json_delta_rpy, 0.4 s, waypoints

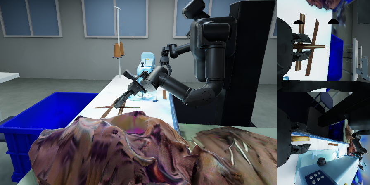R 194 -409 69, -10 70 -71, 99 14 0, 49. L 503 185 18, 71 8 -70, 12 -99 0, 37. Camera 266 1211 446, 10 -94 -32, -99 -10 0

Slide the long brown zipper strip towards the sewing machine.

{"right": {"position": {"x": -0.3, "y": 0.1, "z": -0.3}, "rotation": {"roll": 0.0, "pitch": 0.1, "yaw": -0.1}, "grip": 0.45}, "left": {"position": {"x": -1.0, "y": -0.4, "z": -1.2}, "rotation": {"roll": 0.1, "pitch": 0.1, "yaw": -0.5}, "grip": 0.10}}
